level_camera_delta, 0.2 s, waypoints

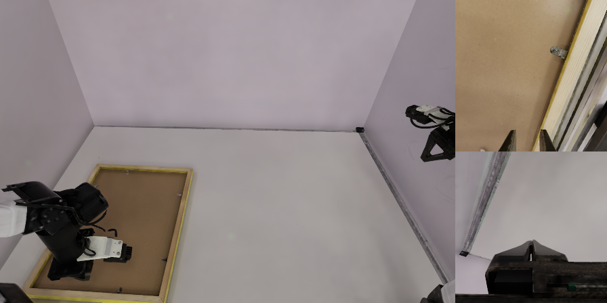R 479 431 489, -17 95 28, -87 -1 -49, 0. L -311 620 297, 0 100 1, 15 1 -99, 22. Camera 688, 1 65 76, 100 -1 0

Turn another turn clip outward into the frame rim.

R500500500 L461500515499499501496
